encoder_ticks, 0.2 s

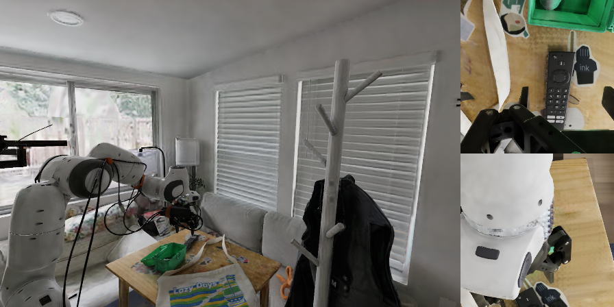R joints 9 6 10 -115 0 131 -12, 588 193 86, 16 7 -99, -50 86 -2, 77. Camera -41 -732 622, 70 70 -12, 71 -71 3
2147,2118,2156,737,2044,3543,1917,77

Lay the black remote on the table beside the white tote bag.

2146,2101,2157,761,2062,3490,1907,88
